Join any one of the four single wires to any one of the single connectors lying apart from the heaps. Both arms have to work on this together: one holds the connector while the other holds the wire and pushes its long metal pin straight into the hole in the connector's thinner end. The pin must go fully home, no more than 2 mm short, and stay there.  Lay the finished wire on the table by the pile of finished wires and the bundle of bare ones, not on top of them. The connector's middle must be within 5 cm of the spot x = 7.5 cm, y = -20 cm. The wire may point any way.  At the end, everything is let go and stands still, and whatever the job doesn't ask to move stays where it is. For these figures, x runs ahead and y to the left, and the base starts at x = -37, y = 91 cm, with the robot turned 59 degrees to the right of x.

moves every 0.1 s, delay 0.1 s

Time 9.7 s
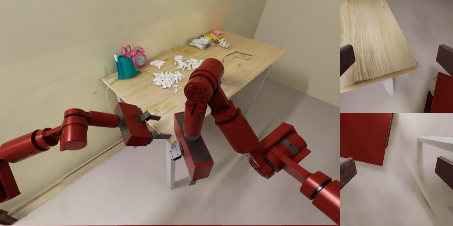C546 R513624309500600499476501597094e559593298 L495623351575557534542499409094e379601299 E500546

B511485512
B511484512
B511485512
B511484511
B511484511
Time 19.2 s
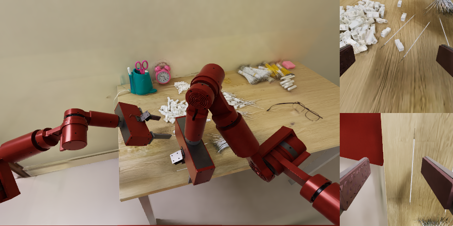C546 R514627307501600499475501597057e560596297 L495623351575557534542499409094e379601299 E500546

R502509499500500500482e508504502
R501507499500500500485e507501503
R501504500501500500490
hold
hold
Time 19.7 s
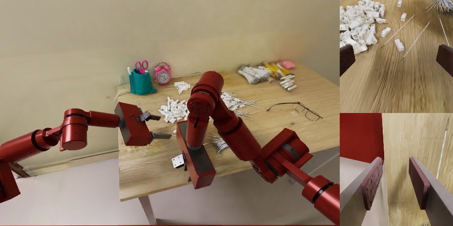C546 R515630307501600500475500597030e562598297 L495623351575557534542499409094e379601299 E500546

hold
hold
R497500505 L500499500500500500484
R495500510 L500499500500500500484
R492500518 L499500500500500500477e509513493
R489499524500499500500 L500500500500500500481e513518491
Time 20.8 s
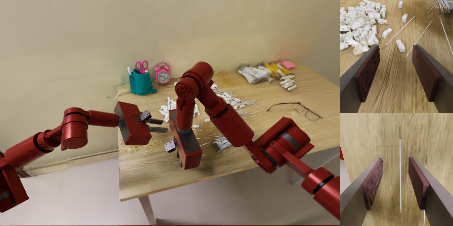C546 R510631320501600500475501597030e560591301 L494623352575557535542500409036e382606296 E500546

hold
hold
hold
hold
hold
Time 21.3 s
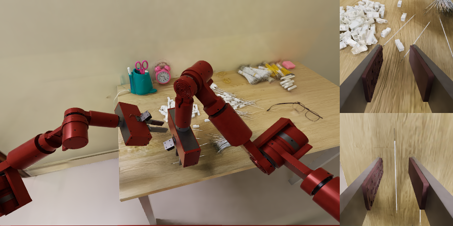C546 R509631321501600499474501597030e559591300 L495623351575557534542500409030e384608295 E500546

hold
hold
hold
R500505499500500500492
R499510499500500500492
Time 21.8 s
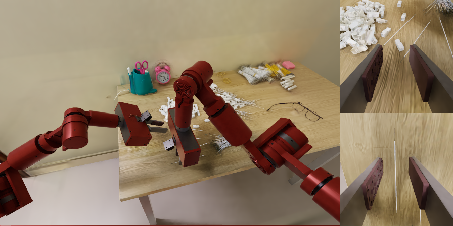C546 R509631321501600500474501597030e559591300 L495623351575557534542500409030e384609295 E500546

R499510499500500500492
R500508499500500500494
R500506500500500500494
R500505500
R500502500
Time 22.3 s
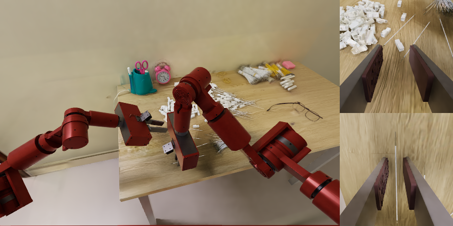C546 R508635321501600500474500596016e559593299 L495623351575557534542500409029e384609295 E500546

Re497502497
Re497502497
hold
hold
R501500500500500500486
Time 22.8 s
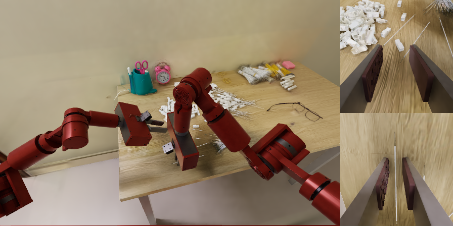C546 R508635321500600500473500596015e559594298 L495623351575557534542500409029e384609295 E500546

R501500500500500500486
R500499500
hold
hold
hold
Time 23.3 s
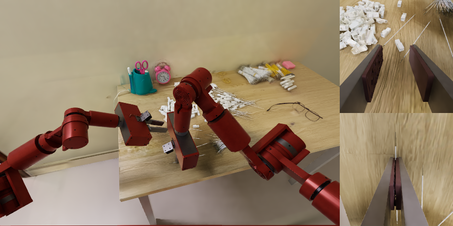C546 R508635321500600500474500596000e559594298 L495623351575557534542500409029e384609295 E500546

R500493500
R501487500
R506478502
R509471503 Le507507496
R524478507500504500500 L503499500500498500500e514511494
R537487510500508500500 L506499500499495500500
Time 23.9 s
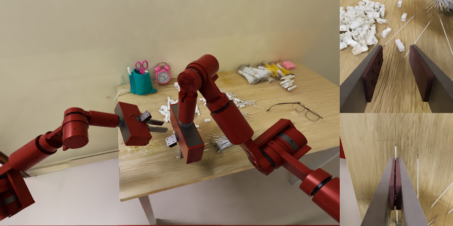C546 R510627322501600500474500597000e558590299 L495623352574557534542500409029e385610294 E500546

R541494513500511500500 L510499502500492500500
R542498513500513500500 L514499503500489500500
R538499511500512500500 L516502503500488500500
R533500510500511500500 L516503504500488500500e546520480
R523500507500508500500 L511506503500489500500e540519478
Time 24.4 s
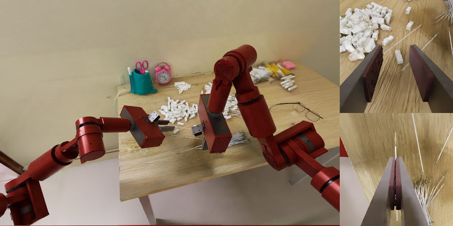C546 R530623327501600500492500600000e570593303 L501622353568557546556500417029e398615291 E500546

R516500505500505500500 L509508501500490500500
R508500502 L505508501500493500500
R502500501 L502506501500495500500
R500500500 L500505500500496501500
L499505500499496500500
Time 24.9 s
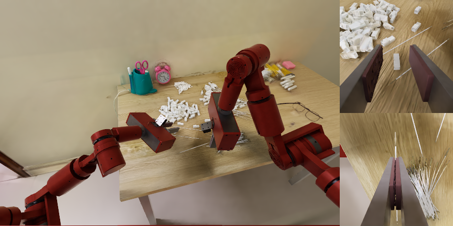C546 R538623329501600500500500600000e575594304 L505626354560556557569500427029e411622283 E500546

L499503501e508504491
Le506503494
hold
L498501500
L498501500
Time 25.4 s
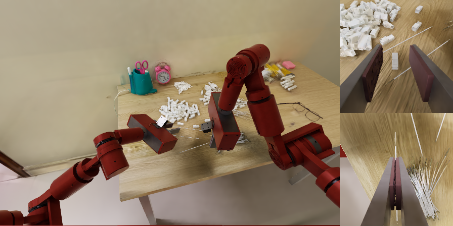C546 R538623329501600500500500600000e575594304 L505627354559557558571499429029e414623281 E500546

hold
hold
hold
hold
L502502502500500501484
L503505504500500501484
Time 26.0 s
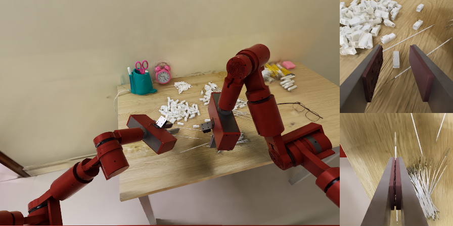C546 R538623329501600500500500600000e575594304 L505627354558557558571499429025e414623280 E500546

L502507503500500500494
L501509501
L501508501
L501507500
L500505500
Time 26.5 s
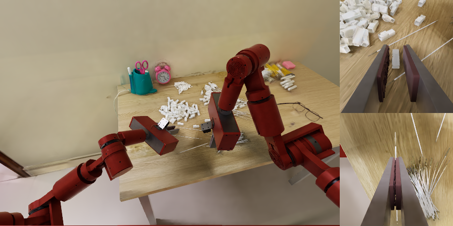C546 R538623329501600500500500600000e575594304 L506631355558557558571500429015e414624279 E500546

L500504500
L500502500500500500486e503503494
L500501500500500500486e503502495
L500500500500500499494
L500500500500500500494
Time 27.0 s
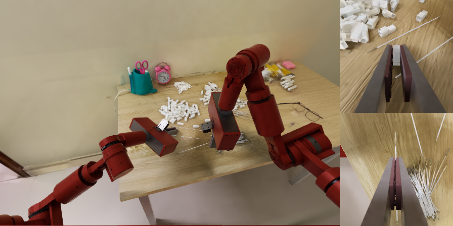C546 R538623329501600500500500600000e575594304 L506633355558557558571500429008e415625278 E500546

L500500500500500500494
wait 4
L500492500
L500485500
L502479495500505500494
L504474489500511500494
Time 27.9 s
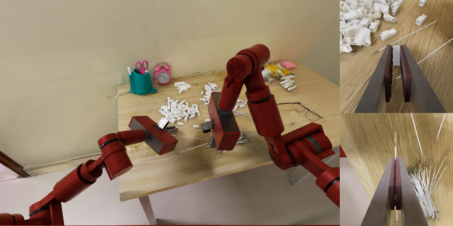C546 R538623329501600500500500600000e575594304 L506629354559557557570500428008e414624280 E500546

L506480482501519500494
L507489475500525500494
L508494473499526500494
L510496471499526500494
L509498473500526500494e488484516
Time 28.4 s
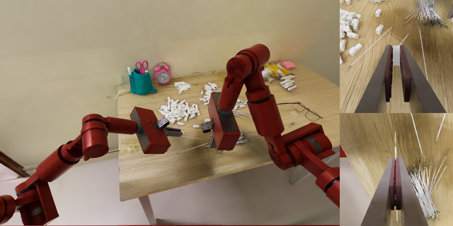C546 R538623329501600500500500600000e575594304 L510622342577557529535500406008e404616291 E500546

L510498474500525499494e495484515
R495499500 L511498478499519499494
R489499500 L510498483499514500494
R488500500 L510499488500507500494
R489500500 L510499493500502500494
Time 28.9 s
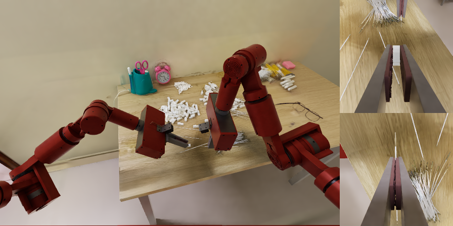C546 R535623329501600499501501600000e573594304 L515622331582557500500500400008e402609298 E500546

R491499500 L506499496
R494499500 Le505503497
R497500500 Le504504497
hold
hold
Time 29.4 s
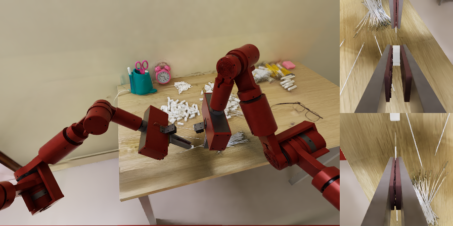C546 R532623329501600499501501600000e571593304 L517622329582558499499500400008e405609297 E500546

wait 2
R498500500
R496500500
R495500500
R496500500
R496500500
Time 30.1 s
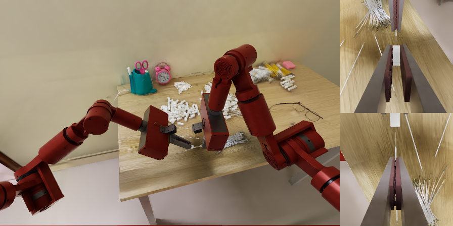C546 R531624329501600499501501600000e570593303 L517622329582558499499500400008e405609297 E500546

R495499500
R495499500
R496500500
R498500500
hold
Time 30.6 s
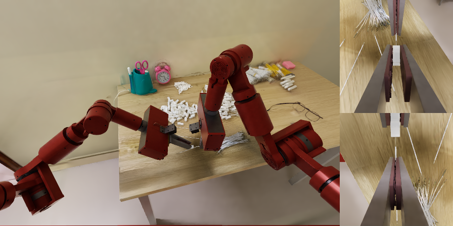C546 R528624329501600499501501600000e568592303 L517622329582557499499500400008e405609297 E500546

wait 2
R497500500
R495500500
R494500500
R494500500
R493499500
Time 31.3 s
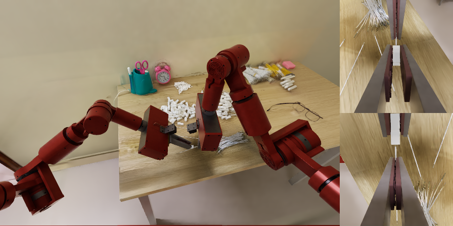C546 R526624329501600499501501600000e567592303 L517622329582557499499500400008e405609297 E500546

R493499500
R494500500
R494500500
R496499500
hold
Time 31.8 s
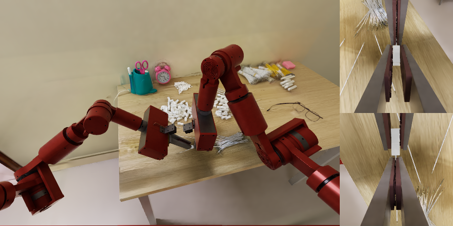C546 R524624329501600499501501600000e565591303 L517622329582558499499500400008e405609297 E500546

hold
hold
L500500500500500500518
L500500500500500500518
L500500500500500500508
hold
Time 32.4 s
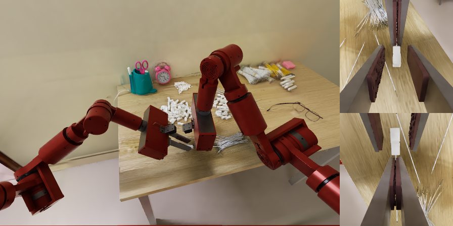C546 R523624329501600500501500600000e565590303 L517622329582558499499500400025e405610297 E500546

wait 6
R507500501 L493497500
R515500501 L487494500
R526499505 L479491501
R534498508 L474487501
R542496513 L473485500
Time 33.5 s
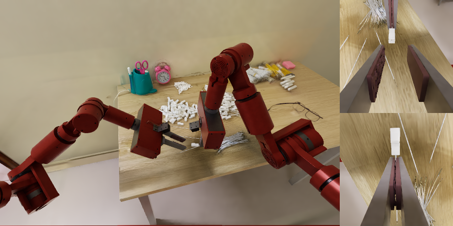C546 R531623331501600500501500600000e570591304 L511619329582557499499500400025e400609297 E500546

R547495517 L475484500
R550495521 L480486501
R550494523 L484489501
R549495523 L492494500
R548495523 L498498500
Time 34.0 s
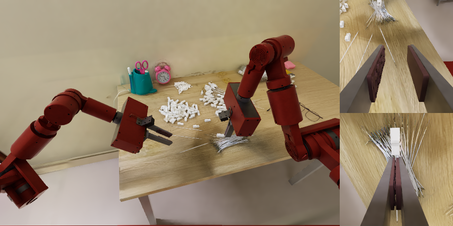C546 R553621339500600500500500600000e586591308 L500612329582557499499500400025e392606299 E500546

R549496524
R548497525
R548501525
R547505524
R539514519
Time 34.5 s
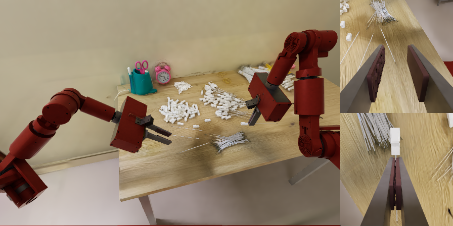C546 R579620352501600499500501600000e595590309 L500612329582557499499500400025e391606299 E500546

R531522514
R519523508 Le495496502
R508520503e498510494 Le494496502
R502515501e494509495
R500512500
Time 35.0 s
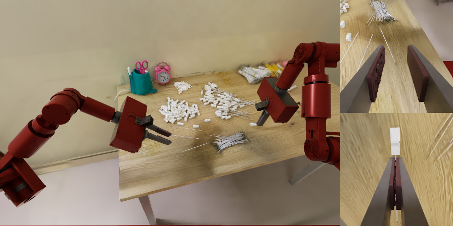C546 R593630359501600499501501600000e600593307 L500612329582557499499500400025e390605299 E500546

R500508500
R500506500
R500503500
hold
hold
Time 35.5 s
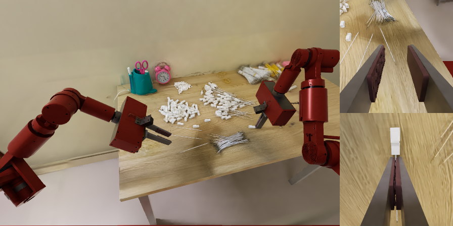C546 R593633359501600500501500600000e599595306 L500612329582557499499500400025e390605299 E500546

hold
R500500500500500500516
R500500500500500500516
R500499500500500500507
hold
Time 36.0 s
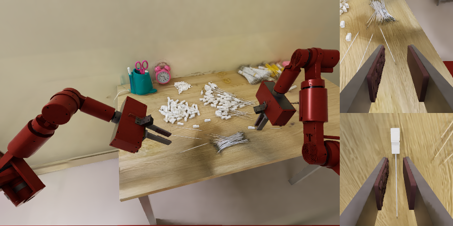C546 R593633359501600500501500600016e599595306 L500612329582557499499500400025e390605299 E500546

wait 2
R500495500
R500490500
R500483500
R500477500
R500475500
R500476500
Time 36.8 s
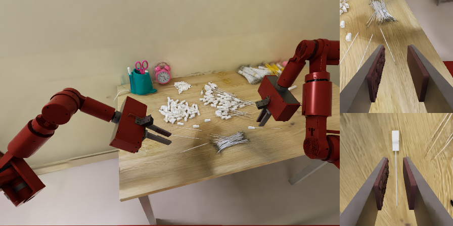C546 R593626359500600500501500600016e598591308 L500612329582557499499500400025e390605299 E500546

R500481500
R498487500
R500492500
R500497500e495497500
L500502500
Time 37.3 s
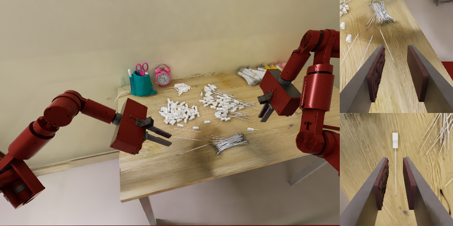C546 R593621359500600500501500600016e593588309 L500613329582557499499500400025e390606299 E500546

L500503500
L500502500
hold
hold
hold
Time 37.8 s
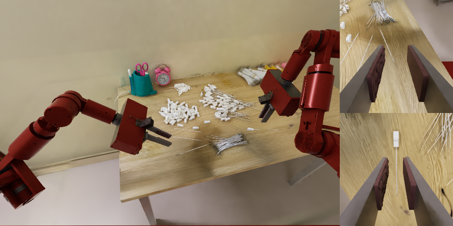C546 R593621359500600500501500600016e592588309 L500614329582557499499500400025e390606298 E500546

hold
hold
hold
hold
hold
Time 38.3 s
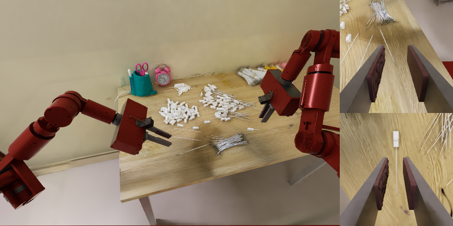C546 R593621359500600500501500600016e592588309 L500614329582557499499500400025e390606298 E500546

hold
hold
hold
hold
hold
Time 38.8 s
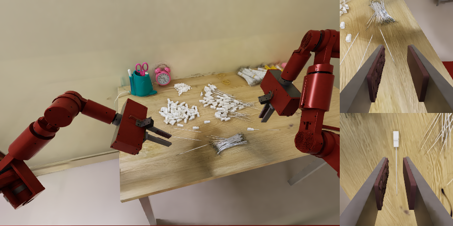C546 R593621359500600500501500600016e592588309 L500614329582557499499500400025e390606298 E500546

done
